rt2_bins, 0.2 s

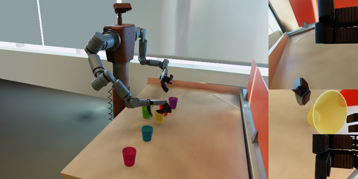R 436 -275 66, 7 -13 -99, -89 -46 0, 113, tips -76 -53 120, -109 -178 111, -86 -194 105, -14 -82 62, 6 -92 53. L 362 368 87, 83 32 -46, 31 -95 -11, 146, tips -81 47 121, -118 210 87, -92 222 82, -12 83 61, 8 92 53. Base. Head -31 54. Camera 893 -1813 842, -37 87 -34, 92 39 0

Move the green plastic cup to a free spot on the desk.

0 125 128 134 129 130 129 51 128 128 128 128 128 128 128 128 128 128 128 128 128 128 128 128 128 128 128 128 128 2 128 128 128 128 128 128 128 128 128 128 128 128 128 128 128 128 128 128 128 128
